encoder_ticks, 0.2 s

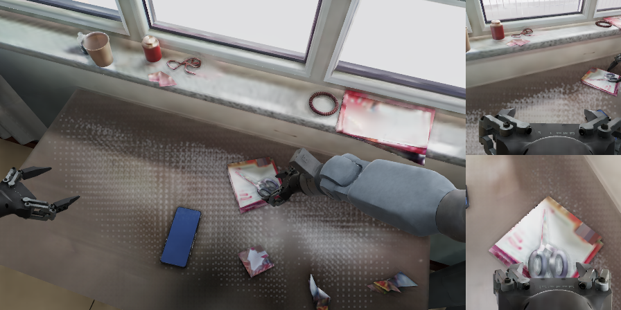R joints -136 -72 65 84 93 -7 -17, 526 18 21, 13 51 -85, 97 -26 0, 82. L joints 131 -52 -109 -123 -52 34 51, 298 445 250, 75 -31 -59, -38 -92 1, 103. Camera 123 1 916, 46 15 -87, 31 -95 0
501,1224,2788,3002,3107,1974,1851,82,3535,1462,803,652,1459,2439,2626,103

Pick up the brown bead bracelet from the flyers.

503,1226,2789,3004,3105,1975,1855,84,3535,1462,803,652,1459,2439,2626,103
